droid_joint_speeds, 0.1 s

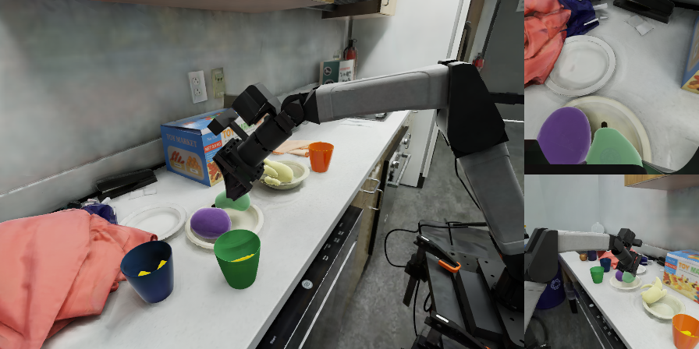R joints 2 122 112 -33 -6 -4, 558 33 69, 72 13 -69, 16 -99 -2, 53. Camera 288 473 374, 37 -81 -45, -92 -39 -5

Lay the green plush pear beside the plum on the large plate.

[0.01, 0.01, 0.02, -0.03, 0.02, -0.01, 0.43]
